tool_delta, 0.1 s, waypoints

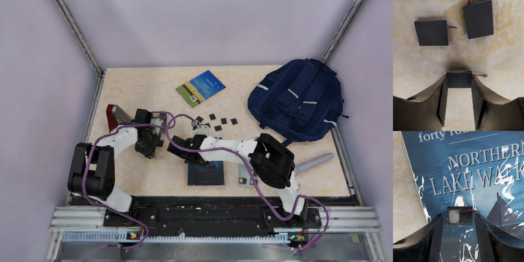R -24 934 388, 8 86 51, 99 1 -16, 39. L -236 949 422, 7 97 23, 94 1 -35, 29. Camera 970, -3 87 49, 100 3 0

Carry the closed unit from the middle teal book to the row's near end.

R504508493497500500499 L503499505499500500510
